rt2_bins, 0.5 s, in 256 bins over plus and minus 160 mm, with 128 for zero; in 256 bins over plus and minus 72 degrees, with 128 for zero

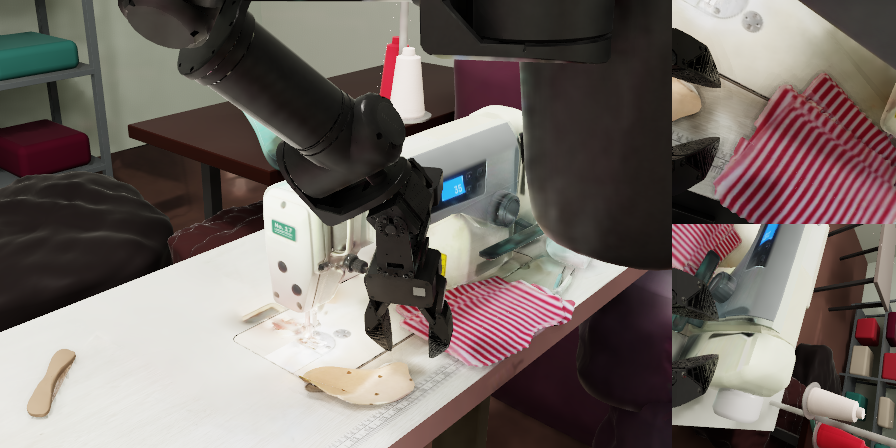R 278 -441 246, 76 32 -57, 40 -92 2, 33. L 272 -17 19, 13 -31 -94, -91 -42 1, 50. Camera -257 693 570, 63 -67 -39, -73 -68 0

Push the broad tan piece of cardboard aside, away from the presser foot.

0 128 128 128 128 128 128 167 128 128 123 128 128 128 116
